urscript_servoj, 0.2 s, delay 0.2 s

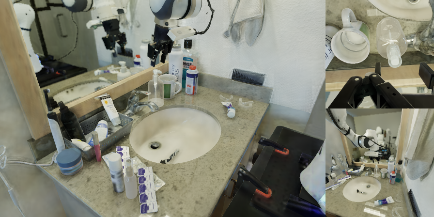R joints 0 24 -11 -105 9 142 -16, 692 -116 213, 23 0 -97, 2 100 0, 62. Camera 112 575 504, 54 -68 -50, -78 -62 0
servoj([0.0006, 0.4150, -0.1907, -1.8320, 0.1638, 2.4722, -0.2819])
rq_move(74)

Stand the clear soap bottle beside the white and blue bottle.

servoj([-0.0070, 0.4980, -0.1801, -1.8232, 0.1911, 2.5461, -0.2995])
rq_move(73)
